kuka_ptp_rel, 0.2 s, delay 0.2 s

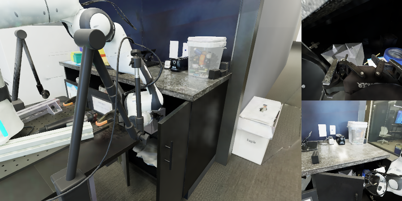R joints -5 81 -3 -81 142 120 31, 733 19 196, 86 43 -28, 35 -89 -28, 85. Camera -18 -658 695, 68 63 -38, 68 -73 0

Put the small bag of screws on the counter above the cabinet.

PTP_REL {A1 0.29, A2 -0.28, A3 0.21, A4 -0.64, A5 0.51, A6 0.24, A7 -3.96}
